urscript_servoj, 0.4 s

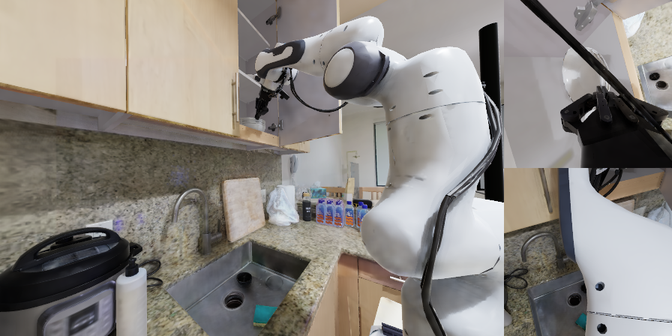R joints -38 3 14 -65 4 118 -94, 644 -262 893, 72 -25 -64, -61 20 -77, 7. Camera 39 401 590, 70 -71 1, -71 -70 -2
servoj([-0.6557, 0.0581, 0.2522, -1.1397, 0.0644, 2.0545, -1.6322])
rq_move(236)

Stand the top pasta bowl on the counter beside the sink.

servoj([-0.6705, -0.0065, 0.2429, -1.1776, 0.1084, 2.1463, -1.6550])
rq_move(254)
